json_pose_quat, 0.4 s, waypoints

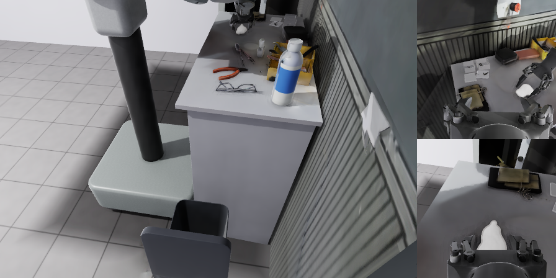R 438 275 12, -5 70 -71, 98 15 8, 65. L 298 449 215, 77 -30 -57, -37 -93 -1, 89. Camera 479 -927 477, -11 70 -71, 99 16 0
{"right": {"position": [0.438, 0.275, 0.012], "rotation": [0.261, -0.590, -0.713, -0.274], "gripper": 0.065}, "left": {"position": [0.298, 0.449, 0.215], "rotation": [0.083, 0.868, -0.170, 0.458], "gripper": 0.089}}

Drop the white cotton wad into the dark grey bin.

{"right": {"position": [0.438, 0.276, 0.010], "rotation": [0.260, -0.588, -0.716, -0.271], "gripper": 0.059}}
